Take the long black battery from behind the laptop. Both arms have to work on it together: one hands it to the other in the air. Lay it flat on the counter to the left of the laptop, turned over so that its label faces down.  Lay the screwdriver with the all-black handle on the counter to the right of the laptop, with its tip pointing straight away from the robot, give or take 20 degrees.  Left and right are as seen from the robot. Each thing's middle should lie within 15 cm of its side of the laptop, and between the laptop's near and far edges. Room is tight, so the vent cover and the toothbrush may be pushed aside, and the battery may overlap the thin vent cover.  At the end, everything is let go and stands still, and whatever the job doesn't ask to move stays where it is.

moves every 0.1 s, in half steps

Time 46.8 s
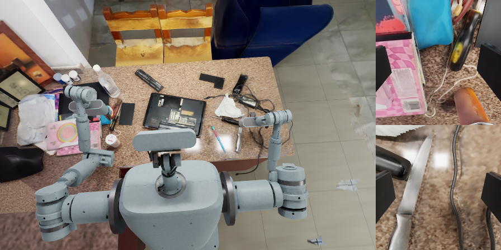C571 R587780349500596527600498507088e612769275 L379769352500600501600500507088e379756296

R502500502e504498498
R506500504504494498500e518496495 L494496500
R513498511506486496500e537490489 L494496500
R523496516508482495500e555484488
R529492520513478493500e572476481
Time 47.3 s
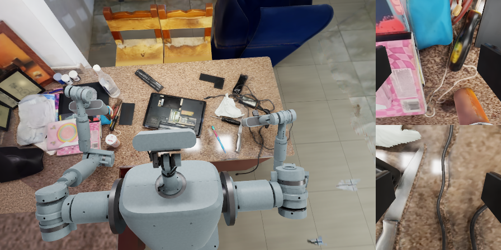C571 R591778353499594533599496517088e621766273 L380769352500600501600500507088e379756296

R533490518513474491500e586466478
R533486516513472491500e598456473
R533482512513468493500e607444467
R532478506513466493500e611430462
R526474500510466495500e613416460
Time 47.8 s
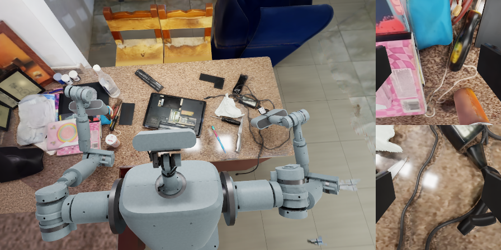C571 R599772358492589545589487543088e648751265 L380769352500600501600500507088e379756296

R521472489508464497500e607402457
R515466485508466499500e604390453
R514462477506468500500e595374455
R508458472504470502500e585364456
R506454468502476502500e573356459
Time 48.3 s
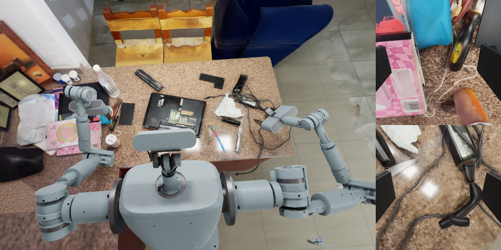C571 R600759354475585547573484567088e673719254 L380769352500600501600500507088e379756296

R502448472502480504500e557354462
R502444474502484506500e543348463
R502444478502488506500e529348464
R501442484502492506500e516352469
R497446488502496506500e506356476
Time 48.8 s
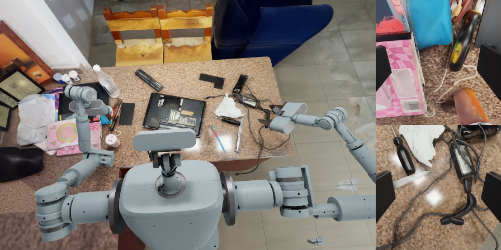C571 R599744350463581546565487575088e682683246 L380769352500600501600500507088e379756296

R500446494502498506500e493372479
R500446502504500504500e487384483
R504456506504504502500e483400489
R504464506502504502500e481416491
R504474504502504502500e482434495
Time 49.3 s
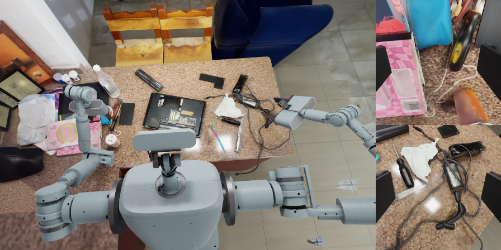C571 R598727353460576551567486573088e678653241 L380769352500600501600500507088e379756296

R502482504e486452495
R502494500e492476499
R502504496e496492498
R502508494
R500508494
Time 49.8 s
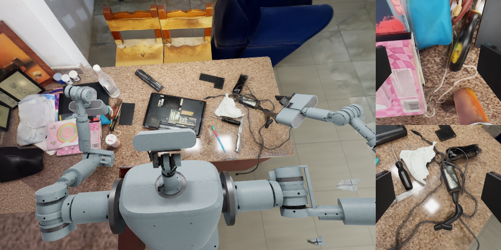C571 R598725353460576551567486573088e676647241 L380769352500600501600500507088e379756296

R500508496
R500508496
R500504496
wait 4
R475508510
R450514523
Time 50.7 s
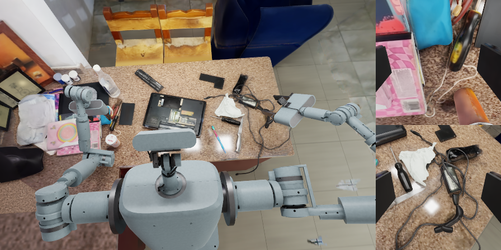C571 R595726355460576552568486572088e674643247 L380769352500600501600500507088e379756296

R420526530500498502500
R397534539498498504500e446406647
R391538540
R387542540496496500500
R389542538496496500495
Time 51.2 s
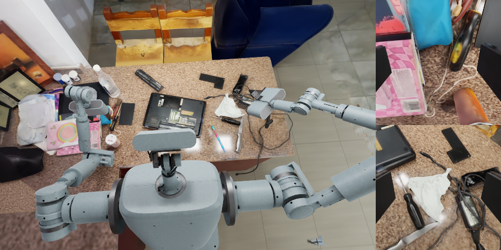C571 R568734367457574551568489572086e655620284 L380769352500600501600500507088e379756296

R387542540498496500495
R383540544500494500500e469566626
R376530549500496506500
R381534544
R383536544500496504500
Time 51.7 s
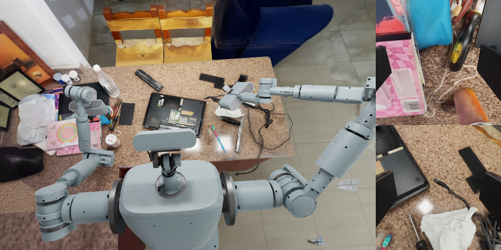C571 R537743380454574550567491574084e636628316 L380769352500600501600500507088e379756296

R383534544500496504495
R387534544498498502495
R383534544498498502500
R383536544498498504500e409554566
R385536544e410554556
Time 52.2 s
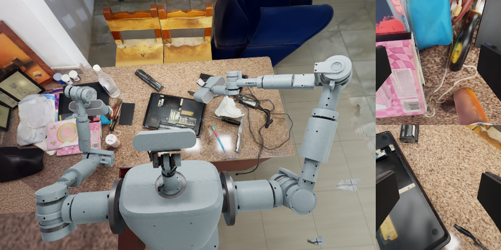C571 R506751393451573548566494575079e612641336 L380769352500600501600500507088e379756296

R386532548500498504500
R383534544500498504494
R385534544498498504494
R385534544
R387534544500498502500
